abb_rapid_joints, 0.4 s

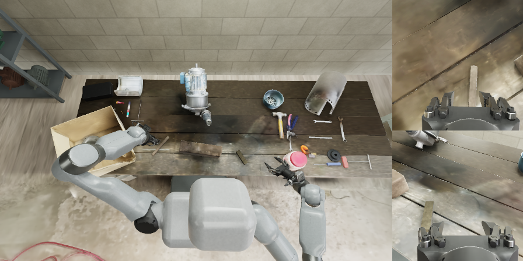R joints 44 -52 -82 123 41 -25 -49, 287 -424 148, 65 34 -68, 49 -87 3, 71. L joints 98 51 -31 -113 -113 21 3, 431 292 107, 27 -16 -95, -54 -84 -1, 48. Camera 66 13 1278, 34 2 -94, 1 -100 -1
T_ROB_R: MoveAbsJ [43.7,-52.3,-81.8,123.4,40.8,-25.2,-49.4], vmax, fine, tool0;
T_ROB_R: g_MoveTo 71.0;
T_ROB_L: MoveAbsJ [97.9,50.8,-31.3,-112.7,-113.0,20.8,3.3], vmax, fine, tool0;
T_ROB_L: g_MoveTo 47.9;

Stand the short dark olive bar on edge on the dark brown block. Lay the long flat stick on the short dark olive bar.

T_ROB_R: MoveAbsJ [42.5,-52.8,-89.4,128.9,39.1,-25.3,-41.8], vmax, fine, tool0;
T_ROB_R: g_MoveTo 57.2;
T_ROB_L: MoveAbsJ [103.7,53.9,-32.3,-111.5,-111.8,19.5,3.7], vmax, fine, tool0;
T_ROB_L: g_MoveTo 44.1;
